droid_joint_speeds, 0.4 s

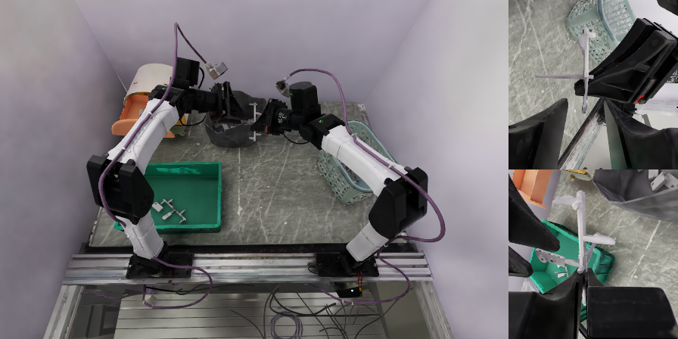R joints 30 96 84 -16 -22 35, 383 4 267, 53 72 -45, 36 -67 -65, 6. L joints -15 104 101 -37 49 -27, 389 48 302, 27 -87 -41, -39 -49 78, 42. Camera -125 37 852, 51 -4 -86, -1 -100 4

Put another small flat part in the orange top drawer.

[0.00, 0.00, 0.00, 0.00, 0.00, 0.00, 1.00, 0.00, 0.00, 0.01, 0.00, 0.00, 0.00, 0.54]
